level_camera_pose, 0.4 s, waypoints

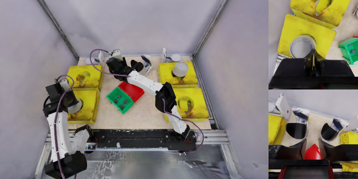R -110 653 563, -5 43 90, 97 -18 14, 45. L -406 677 314, -22 74 63, 94 -2 35, 3. Camera 857, -3 87 49, 100 3 0
R473663391495543590597482514045 L398669329478574563594498535003

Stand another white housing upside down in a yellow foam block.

R466666394497533594599488507046 L398670328475574562593500537000
